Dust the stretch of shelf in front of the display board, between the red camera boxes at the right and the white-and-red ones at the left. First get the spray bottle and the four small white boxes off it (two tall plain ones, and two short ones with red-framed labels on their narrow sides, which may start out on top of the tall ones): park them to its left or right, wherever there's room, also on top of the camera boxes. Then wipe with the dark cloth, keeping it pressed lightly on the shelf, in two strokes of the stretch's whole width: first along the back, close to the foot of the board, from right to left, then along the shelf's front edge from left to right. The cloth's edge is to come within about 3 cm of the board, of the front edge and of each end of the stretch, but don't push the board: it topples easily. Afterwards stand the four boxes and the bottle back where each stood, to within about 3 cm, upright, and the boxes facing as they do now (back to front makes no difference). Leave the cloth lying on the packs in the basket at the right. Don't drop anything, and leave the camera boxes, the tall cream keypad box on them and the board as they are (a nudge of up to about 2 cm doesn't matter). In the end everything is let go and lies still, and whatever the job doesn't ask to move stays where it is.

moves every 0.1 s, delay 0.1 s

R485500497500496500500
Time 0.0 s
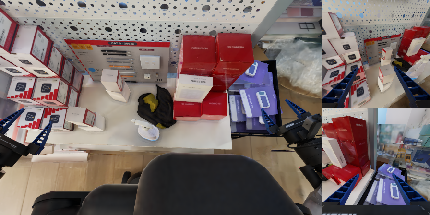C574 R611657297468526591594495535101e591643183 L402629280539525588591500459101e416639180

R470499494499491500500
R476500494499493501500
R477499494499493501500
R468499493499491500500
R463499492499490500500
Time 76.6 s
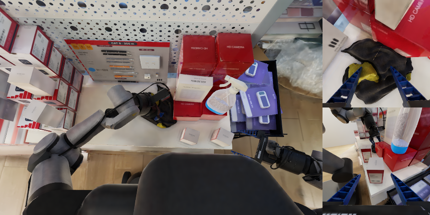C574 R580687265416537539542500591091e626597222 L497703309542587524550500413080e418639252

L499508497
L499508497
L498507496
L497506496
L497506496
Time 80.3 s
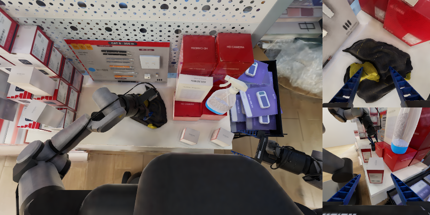C574 R580687265416537539542500591091e626597222 L482703309538588528559500419074e410637246

L501497505501482499500
L501497505501482499500
L500498505501481499500
L500498505501481499500
L500498505500482499500e510506501
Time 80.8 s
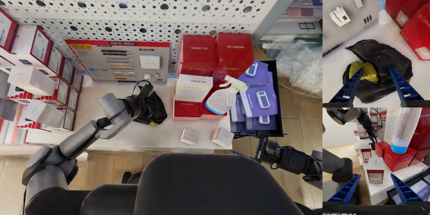C574 R580687265416537539542500591091e626597222 L480703311525588541585500448074e415643242

L501497505501482499500e510504504
L501497506501483500500
L502497505501483500500
L501497506501482500500
L501497506501482499500e514503508
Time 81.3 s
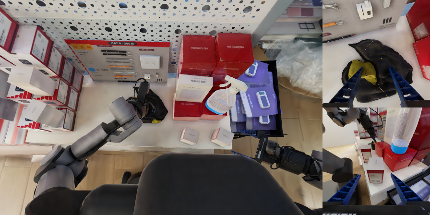C574 R580687265416537539542500591091e626597222 L479703313511588546597500477074e420646242

L503498506501490499500e507498510
L505499506
L505499506
L505499506
L505499505
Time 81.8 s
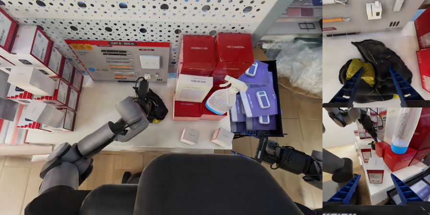C574 R580687265416537539542500591091e626597222 L480703314505588548599500489074e424647244

L505500504
L506500504
L505500504
L505500504e501497507
L505500504e501497507
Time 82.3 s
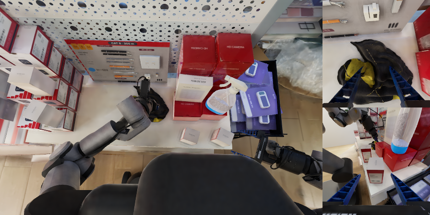C574 R580687265416537539542500591091e626597222 L482704316505588548599500489074e426647245

L504500503
L503502502
L503503502
L502503501
L502503499
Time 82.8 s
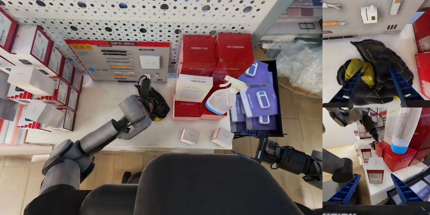C574 R580687265416537539542500591091e626597222 L483704317505587549599500489074e426647247

L502502499
L502502499
L501502499
L501502499
L501502498
L501502498
L501502499
L501502499
L501502498
L501502498
L501502498
L501502498
L505503502
L508504505
L501504503
L492503499
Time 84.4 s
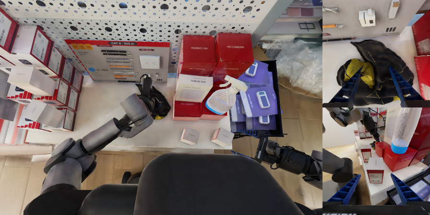C574 R580687265416537539542500591091e626597222 L484704319505587549599500489074e427646247

L485503498499499500500
L481504498499498501508
L482504498
L482504498
L482504498499498500508
